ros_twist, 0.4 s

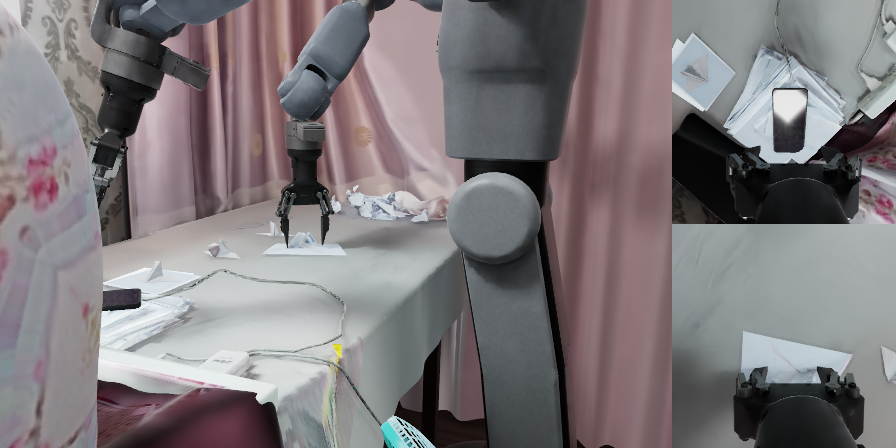R 386 8 19, 0 0 -100, 78 63 0, 70. L 450 497 144, 25 22 -94, -67 74 0, 88. Camera -148 1044 294, 40 -89 -20, -91 -41 0

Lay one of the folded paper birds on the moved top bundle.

right_twist: {linear: {x: 0.002, y: 0.000, z: 0.037}, angular: {x: 0.00, y: -0.01, z: 0.00}}
right_gripper: {position: 0.074}
left_twist: {linear: {x: 0.000, y: 0.000, z: 0.000}, angular: {x: 0.00, y: 0.00, z: 0.00}}
left_gripper: {position: 0.088}
